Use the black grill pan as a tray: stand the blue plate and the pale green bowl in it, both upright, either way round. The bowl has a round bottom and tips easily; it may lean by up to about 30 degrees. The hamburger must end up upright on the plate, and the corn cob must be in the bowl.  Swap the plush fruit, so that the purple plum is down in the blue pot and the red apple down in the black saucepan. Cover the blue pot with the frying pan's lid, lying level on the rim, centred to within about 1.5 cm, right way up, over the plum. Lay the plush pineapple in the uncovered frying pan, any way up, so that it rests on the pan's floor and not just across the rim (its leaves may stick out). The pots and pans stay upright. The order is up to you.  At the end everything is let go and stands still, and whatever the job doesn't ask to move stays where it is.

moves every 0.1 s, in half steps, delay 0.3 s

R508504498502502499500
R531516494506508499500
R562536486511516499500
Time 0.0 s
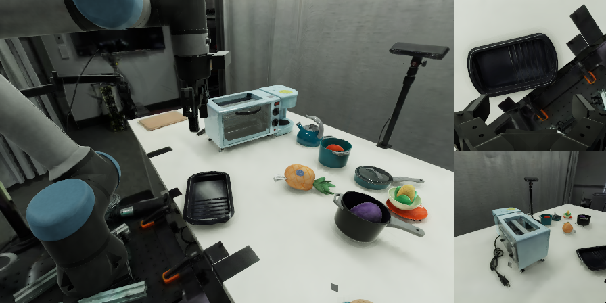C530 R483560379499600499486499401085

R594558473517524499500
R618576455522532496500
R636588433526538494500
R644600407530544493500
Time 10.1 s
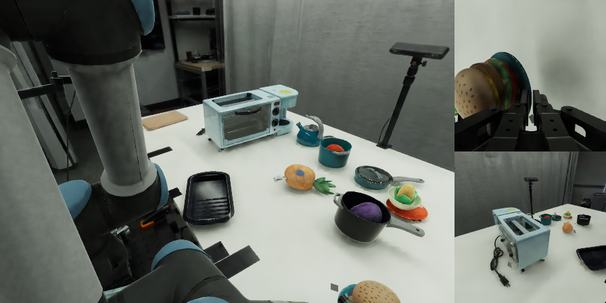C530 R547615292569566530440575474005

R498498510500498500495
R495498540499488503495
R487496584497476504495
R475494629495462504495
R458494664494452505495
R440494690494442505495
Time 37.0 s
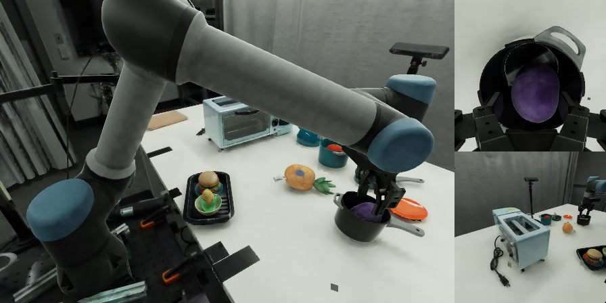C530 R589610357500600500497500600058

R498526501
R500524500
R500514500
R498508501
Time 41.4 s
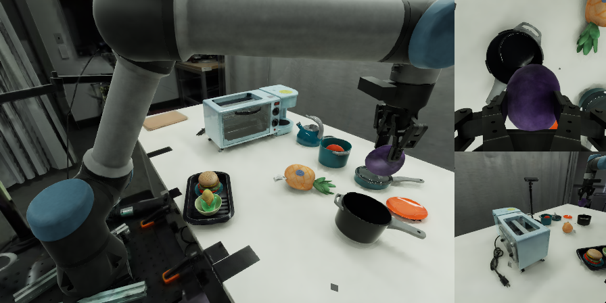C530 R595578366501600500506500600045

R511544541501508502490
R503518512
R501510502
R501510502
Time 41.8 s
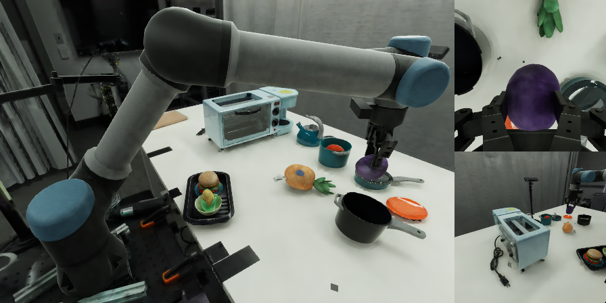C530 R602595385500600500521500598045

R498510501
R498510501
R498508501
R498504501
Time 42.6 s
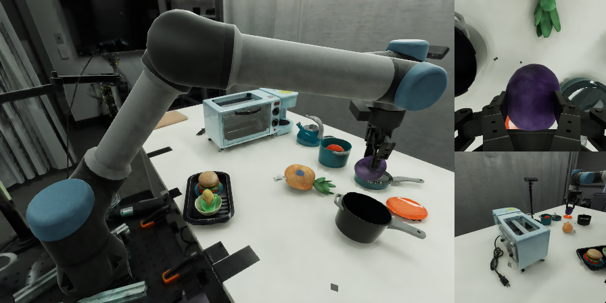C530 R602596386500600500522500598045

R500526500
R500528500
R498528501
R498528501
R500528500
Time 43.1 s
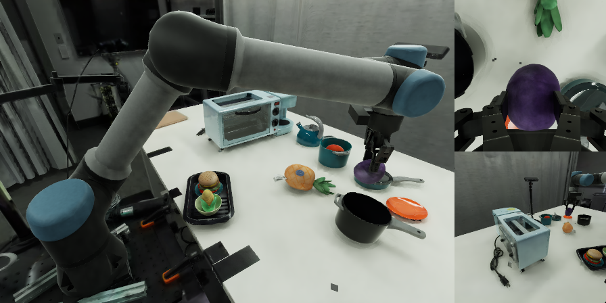C530 R603600386500600500522500598045

R500530500
R500530500
R500528500
R500528500
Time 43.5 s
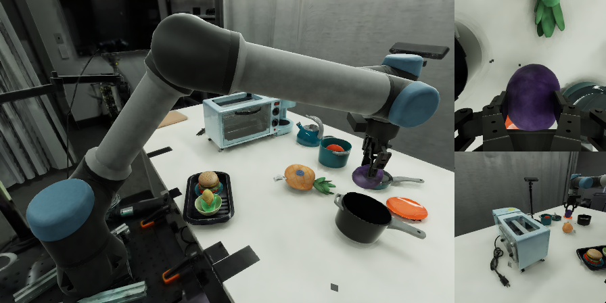C530 R602605386500600500522500598045

R498528501
R498530501
R500528500
R500526500
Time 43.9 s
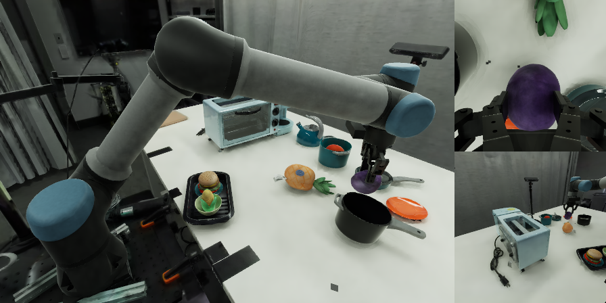C530 R603610386500600500522500598044

R499522498
R497514499
R500506500
R500502500498500501527
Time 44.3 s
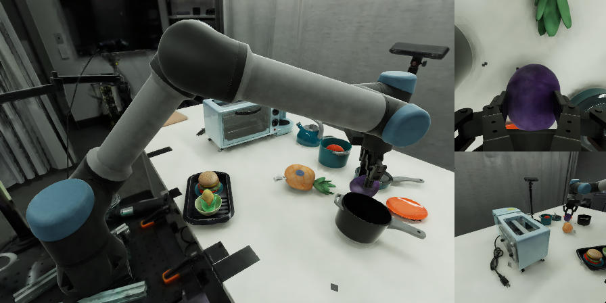C530 R603614386500600500522500598044

R500500500498500501527
R499500498500500500527
R500498500500500500520
R502498499500500500507
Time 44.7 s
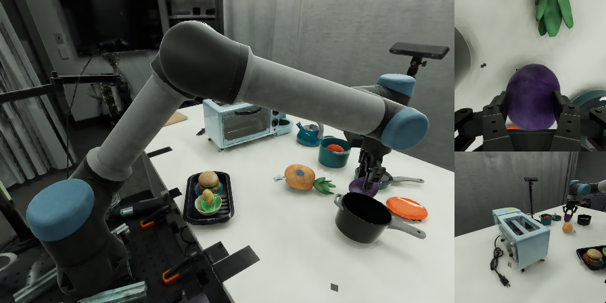C530 R602615386500600500522500598048

R502496499
hold
hold
hold
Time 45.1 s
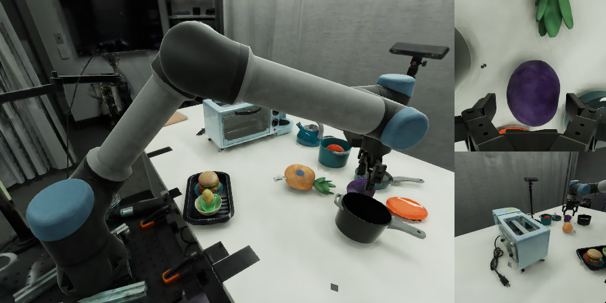C530 R602615386500600500522500598072

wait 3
R500472500
R500446500
R500424500
R500422500
R500446500
R502472499
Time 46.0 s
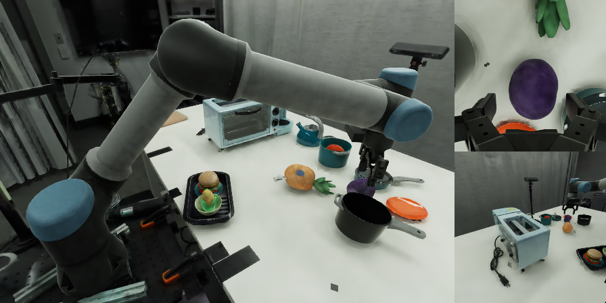C530 R602610386499600500522500598072

R502492499
R502492499
R500494500
R500494500
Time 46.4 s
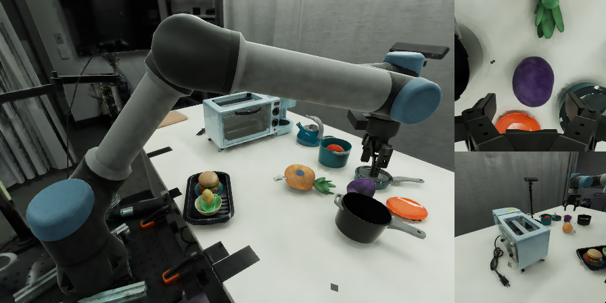C530 R602603386499600500522500598072

hold
hold
hold
hold
hold
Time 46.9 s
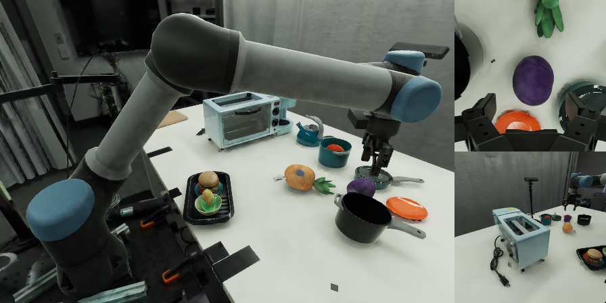C530 R602602386500600500522500598072

R501500506500502500500
R505502520500508500500
R510502544500516500500
R512508567500524500500
R513510589500532500500
R513514602500536500500
R510516615501540502500
R504520620501542502500
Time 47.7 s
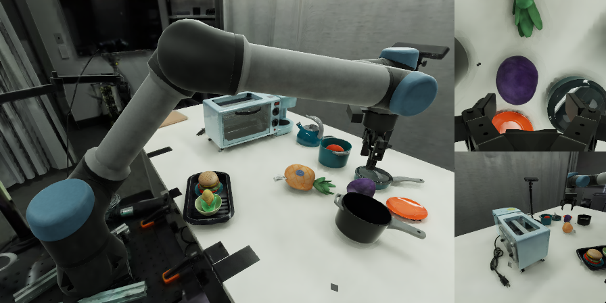C530 R604601394500600500533500595072

R497522623499542503500
R491522621498542501500
R489522616499538503500
R485522604500536500500
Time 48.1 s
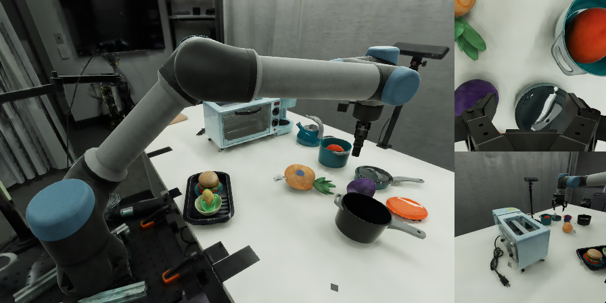C530 R606602415500600500556499583072

R486520586501530502500
R485520567500522500500
R491516542499514503500
R492514521
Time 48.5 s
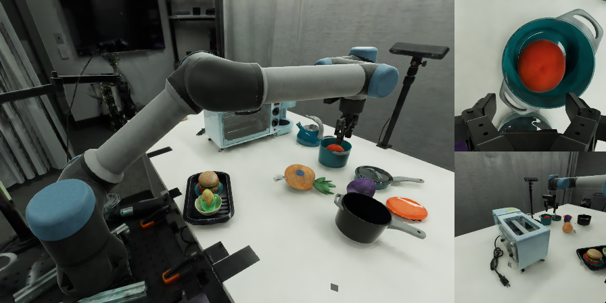C530 R604604434501600500574500567072

R497512508
R497512504
R499510503
R499510503
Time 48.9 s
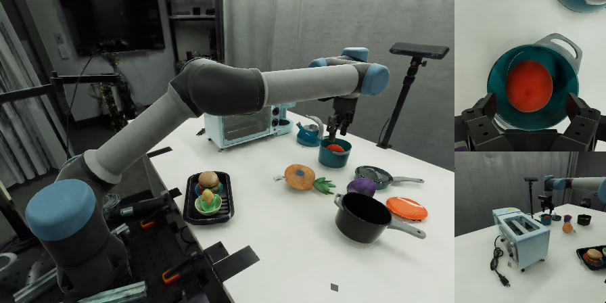C530 R603605441500600500579500561072

R499510503
R499508503
R498504501
hold
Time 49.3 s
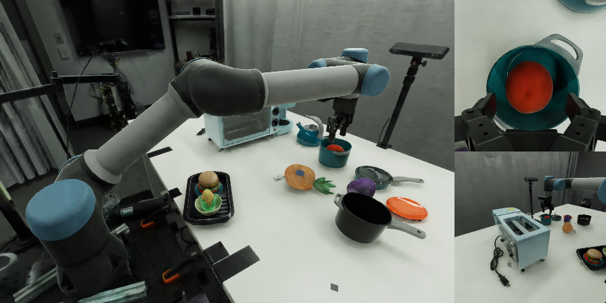C530 R603606441500600500579500561072

hold
hold
hold
R500506500500508500495
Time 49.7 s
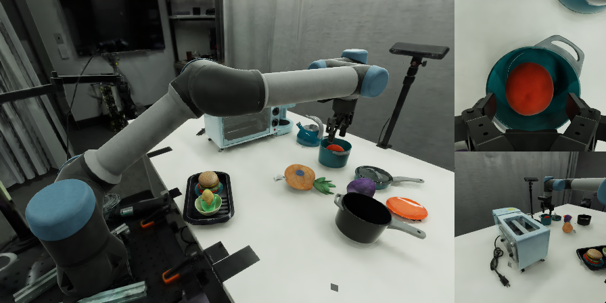C530 R603607442499600500579501561072

R500514500500518500495
R501520497500528500489
R501522497500532500494
R501522497500524500493
R499524498500514500500
R498528496
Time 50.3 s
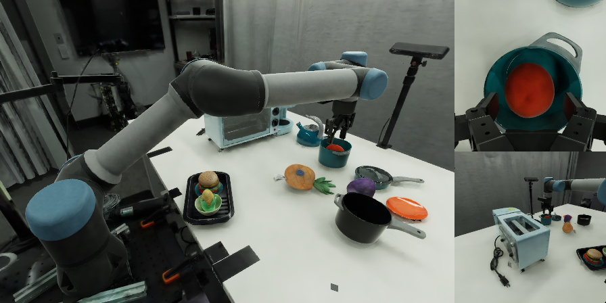C530 R603609442500600500586500551064

R498530496
R501530497
R501530497
R501528497
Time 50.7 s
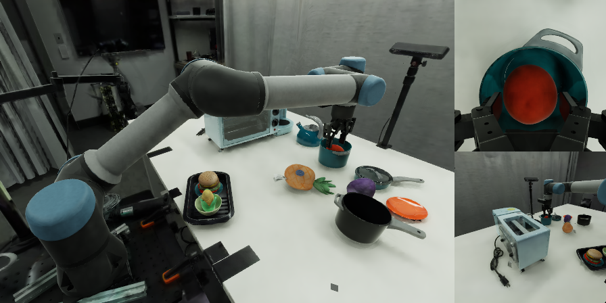C530 R603613441500600500590500543060

R499524498
R499516498
R498510496
R498506496
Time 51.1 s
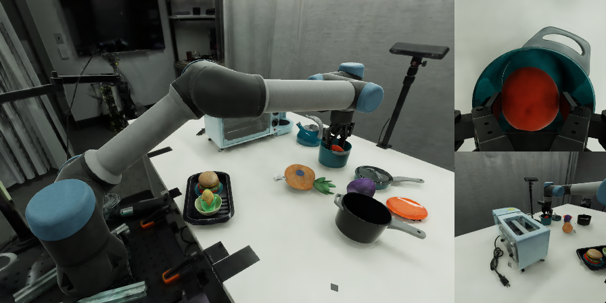C530 R603617442500600500590500543060

R499504498
R499502498500500500468
R501502497500500500468
R499502498500500500469
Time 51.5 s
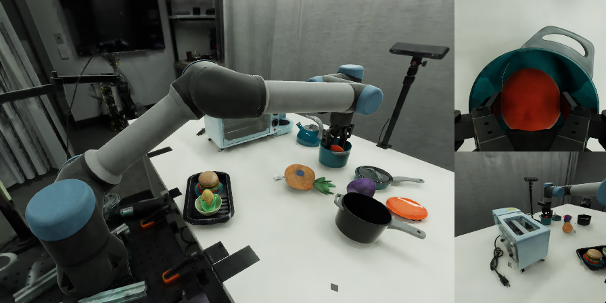C530 R603618441500600500590500543060

R501502497500500500476
R499502498500500500476
R499500498500500500476
hold
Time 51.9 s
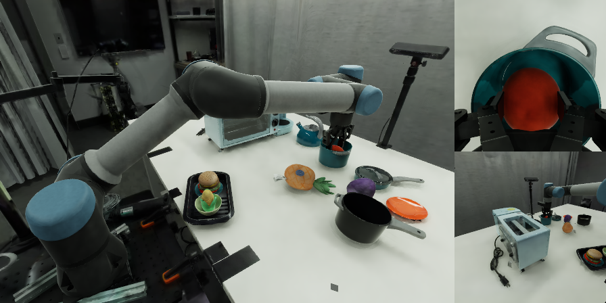C530 R603619441500600500590500543052

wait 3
R499478498
R499456498
R499422498
R502404499503500496490
R502388499
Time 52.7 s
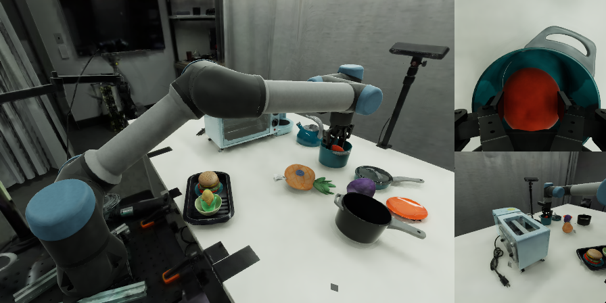C530 R603617441500600500590500543052

R502388499502500495490
R502400499
R504414498502500495490
R503446501
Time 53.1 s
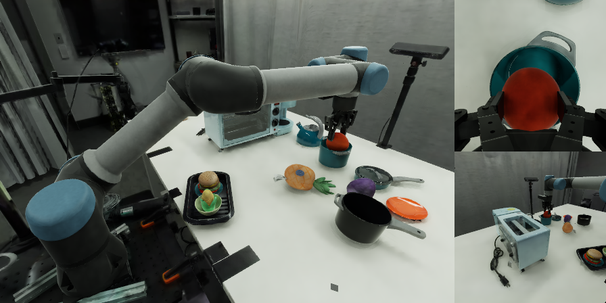C530 R602602441501600501590499543051

R503474501
R500490500
R500490500
R500492500
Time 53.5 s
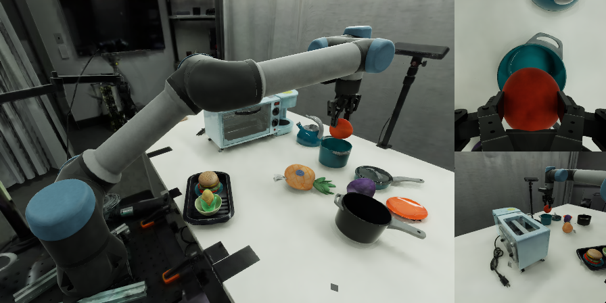C530 R603590441503600501590497543051

R501490502
R500496500
hold
hold
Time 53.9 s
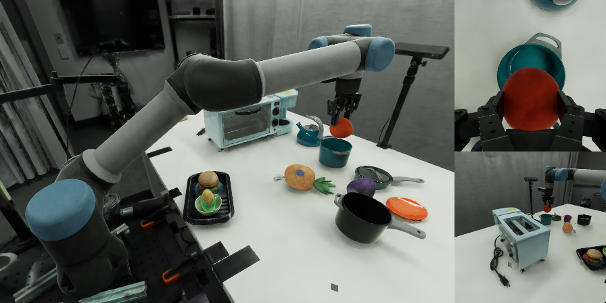C530 R603589441503600501590497543051

hold
R503496488
R509494454
R515490406498496501490
R516488357
R510486320498492501490
R493488295499492503490
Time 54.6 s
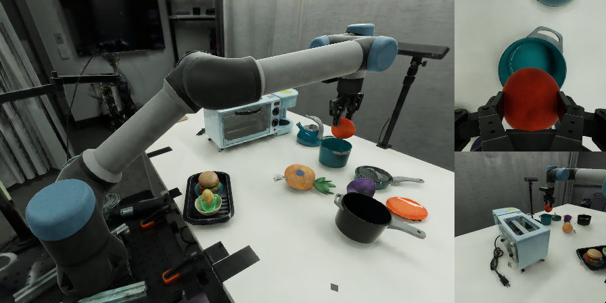C530 R604589436503600501590497544051

R475492284499492503490
R456498286499492503490
R440502298498492501490
R430508321499492503490
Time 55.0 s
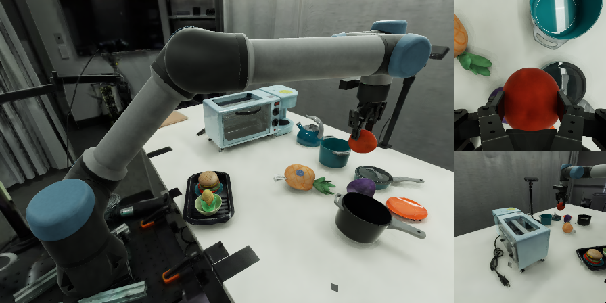C530 R604587404502600500588498548051

R430508352
R439510390501496502490
R459506433
R481504469
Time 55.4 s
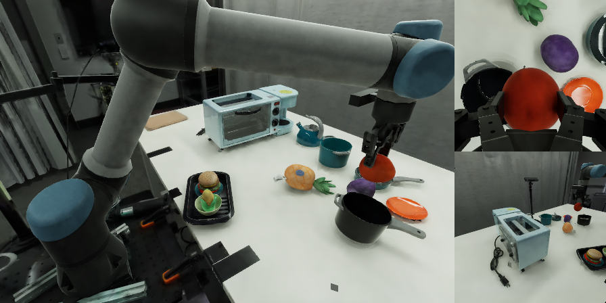C530 R594587369500600500585500552051

R494502492
hold
hold
hold
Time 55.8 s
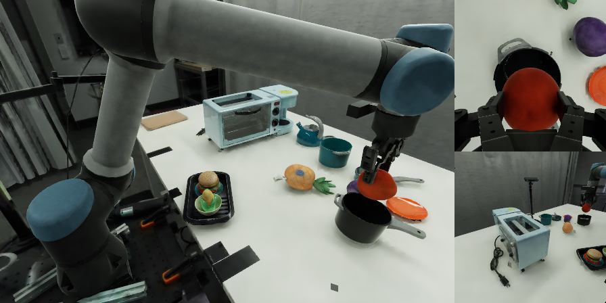C530 R587588357500600500585500553051

hold
R500512496
R499522494
R499530494
R498534496
R499536498
R499538498
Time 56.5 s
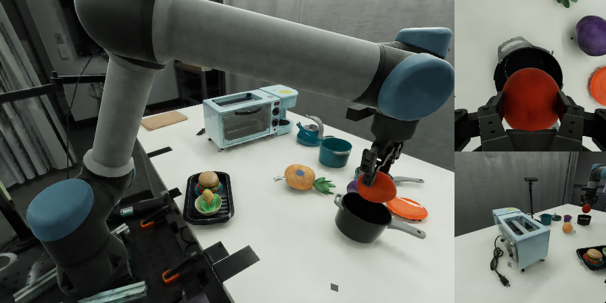C530 R587590356500600500585500553051

R499538498
R499538498
R499538498
R500538500
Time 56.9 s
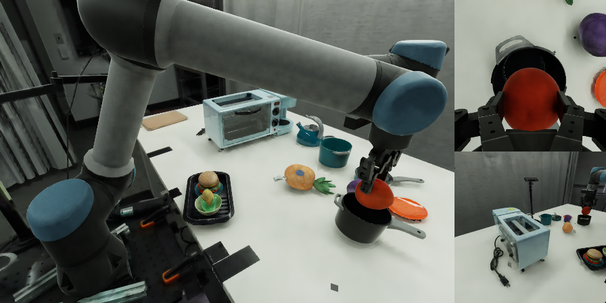C530 R587595356501600500585499553051

R500538500
R500538500
R499538498
R498540501
